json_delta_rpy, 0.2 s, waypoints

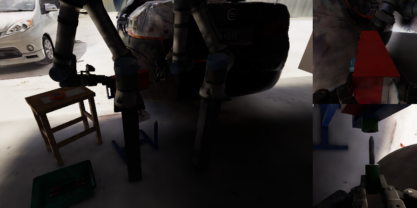R 409 -1 566, 34 38 -86, 81 34 48, 20. L 266 330 651, 37 -91 -17, -93 -37 1, 62. Camera -888 276 1096, 85 -18 -49, -20 -98 0

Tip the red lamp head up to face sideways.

{"right": {"position": {"x": -2.4, "y": 4.9, "z": -1.0}, "rotation": {"roll": 0.2, "pitch": -0.3, "yaw": -0.1}, "grip": 0.00}, "left": {"position": {"x": -0.5, "y": -0.1, "z": -0.2}, "rotation": {"roll": 0.3, "pitch": -0.7, "yaw": 0.0}, "grip": 0.24}}
